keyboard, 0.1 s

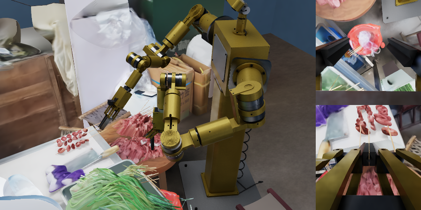R -285 1165 1509, -56 71 -42, -45 17 88, 1. L 20 1149 1313, 0 100 0, 100 0 -10, 77. Camera 1369, 0 56 83, 100 0 0

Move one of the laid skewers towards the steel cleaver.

R> d1 r6 s2 x1
